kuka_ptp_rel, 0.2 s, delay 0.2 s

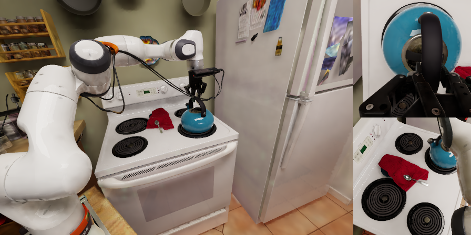R joints -141 -44 117 -70 40 94 -83, 714 5 191, 0 0 -100, -90 44 0, 31. Camera 39 -435 462, 67 60 -43, 64 -77 -9

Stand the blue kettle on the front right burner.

PTP_REL {A1 -0.34, A2 -0.18, A3 0.07, A4 0.55, A5 0.02, A6 -0.55, A7 -0.06}
GRIP(65.9)
